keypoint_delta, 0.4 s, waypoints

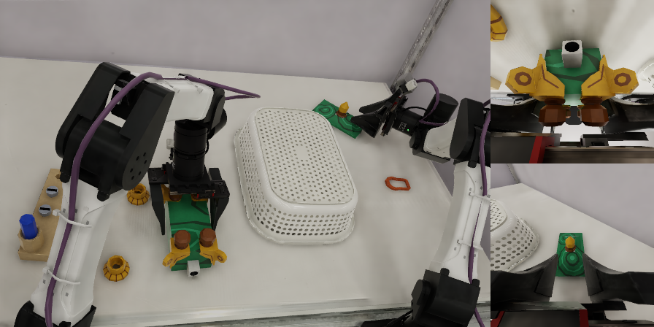R 437 676 892, -82 7 57, 57 1 82, 54. L 22 686 489, 5 96 -26, 98 0 22, 90. Camera 731, 14 71 69, 98 -19 0

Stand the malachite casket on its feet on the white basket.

R500500500500500500500500500 L500498500451499489550499511
